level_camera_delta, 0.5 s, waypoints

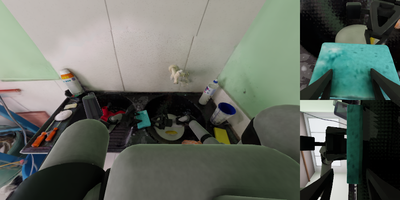R 26 592 351, -100 -1 9, -1 100 2, 49. L -69 580 371, 83 46 31, 34 1 -94, 56. Base. Camera 609, 1 73 69, 100 -1 0

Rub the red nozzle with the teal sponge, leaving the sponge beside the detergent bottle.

R479500503500502501501 L499502498499500501499
